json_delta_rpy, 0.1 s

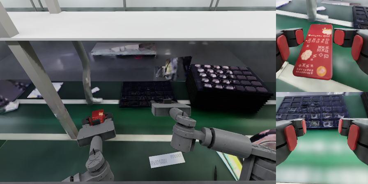R 743 -158 861, 77 1 -64, 0 -100 -1, 106. L 677 270 806, 83 25 -50, 27 -96 -4, 60. Base. Camera 133 0 1529, 74 0 -68, 0 -100 -1

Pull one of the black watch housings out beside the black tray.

{"left": {"grip": 0.46}, "base": {"forward": 4.9, "left": 0.3, "turn_left": 0.0}}
